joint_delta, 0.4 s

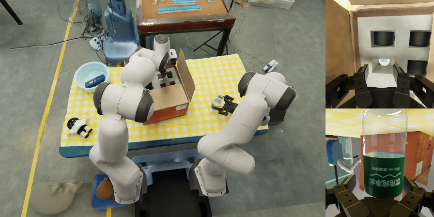R joints -33 36 -16 -132 77 78 -35, 413 -358 109, 52 85 -1, -85 52 0, 85. L joints -39 19 16 -109 -2 136 12, 608 -5 218, 17 0 -99, -97 -17 -17, 46. Camera -194 36 1192, 48 -2 -88, -8 -100 -1

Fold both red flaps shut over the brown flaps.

R468515481530450465500499 L475422513482572458444502
